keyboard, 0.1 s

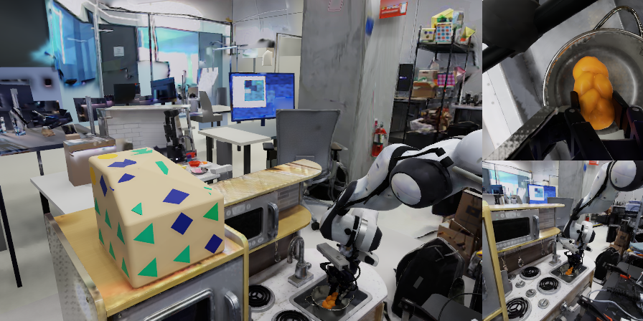R 325 779 962, -28 95 -12, -34 2 94, 37. Camera 777, 0 28 96, 100 0 0

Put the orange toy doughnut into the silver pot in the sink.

> f3 x37
